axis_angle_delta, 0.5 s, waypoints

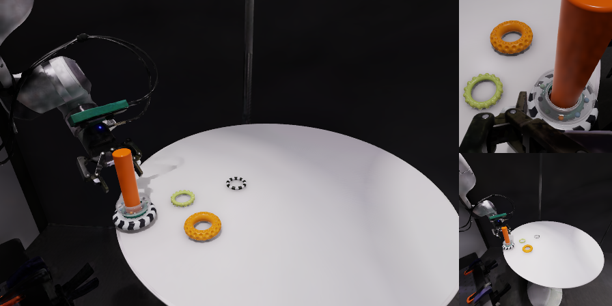R 432 147 92, 3 -78 -63, -100 -2 -3, 88. Camera 186 -486 525, 60 63 -49, 72 -69 -1

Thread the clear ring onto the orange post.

position: -0.4 2.0 2.0; rotation: -0.39 0.88 -0.28 2.2
